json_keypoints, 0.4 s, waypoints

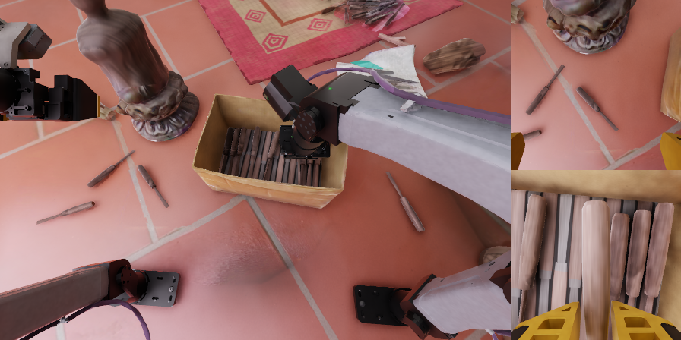R 324 -72 118, 34 -2 -94, -1 -100 2, 16. L 278 346 301, 45 -1 -89, 2 -100 2, 93. Camera 57 1 559, 42 6 -90, 6 -100 -4
{"right": {"points": [283.7, -69.2, 230.7, 324.7, -53.6, 117.5, 324.2, -89.8, 118.2]}, "left": {"points": [224.3, 346.7, 408.3, 279.0, 289.0, 302.2, 277.1, 402.0, 299.9]}}

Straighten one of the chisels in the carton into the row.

{"right": {"points": [290.6, -67.5, 221.7, 339.3, -62.9, 111.7, 337.9, -82.9, 112.0]}, "left": {"points": [224.2, 346.7, 408.4, 278.9, 289.0, 302.2, 277.0, 401.9, 300.0]}}
